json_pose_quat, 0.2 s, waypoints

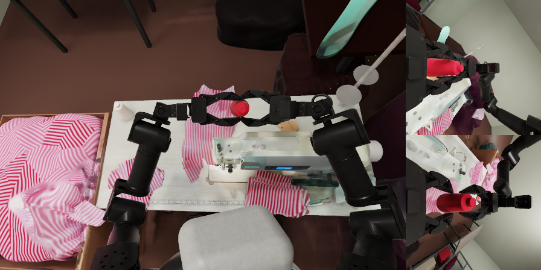R 513 -33 332, 25 87 -43, 88 -2 47, 62. L 488 -36 378, 7 -98 -17, -88 2 -47, 50. Camera 150 -9 1072, 34 13 -93, 3 -99 -13
{"right": {"position": [0.513, -0.033, 0.332], "rotation": [0.194, -0.513, -0.673, -0.496], "gripper": 0.062}, "left": {"position": [0.488, -0.036, 0.378], "rotation": [0.310, 0.411, -0.643, 0.567], "gripper": 0.050}}

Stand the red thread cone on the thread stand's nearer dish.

{"right": {"rotation": [0.194, -0.512, -0.673, -0.497], "gripper": 0.021}, "left": {"rotation": [0.310, 0.410, -0.643, 0.567], "gripper": 0.088}}
